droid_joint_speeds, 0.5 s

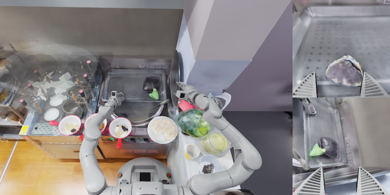R joints 21 -79 -75 -121 21 -35 41, 685 -220 432, 76 33 -57, 63 -14 76, 70. L joints -9 29 112 -45 -112 15 11, 849 252 79, 75 -5 -66, -6 -100 1, 92. Camera -94 25 1429, 57 -2 -82, -1 -100 2

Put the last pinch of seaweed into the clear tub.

[0.00, 0.00, 0.00, 0.00, 0.00, 0.00, 0.00, 0.41, 0.02, -0.04, -0.04, 0.00, -0.05, 0.00, 0.13, 0.22]
